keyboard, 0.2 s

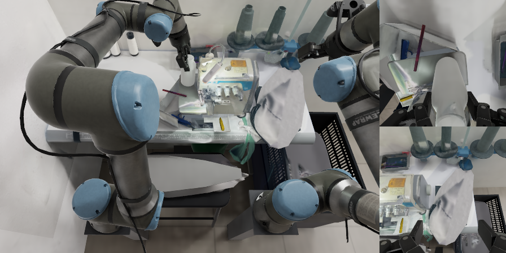R 399 515 539, 2 88 47, 100 -1 -2, 87. L 10 705 701, 26 97 -4, 14 0 99, 58. Camera 919, 2 87 50, 100 -2 0

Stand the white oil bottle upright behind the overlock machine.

L> a11 r10 w23 e6 x40
